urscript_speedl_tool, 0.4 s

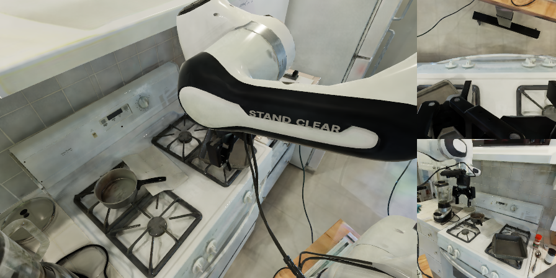R 71 426 363, 26 97 -3, -63 14 -76, 85. Camera 786, -1 71 71, 100 1 0

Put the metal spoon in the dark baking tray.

speedl(in_tool([-0.134, -0.216, 0.109, -0.14, -0.23, 0.03]), a=5)
rq_move(0)
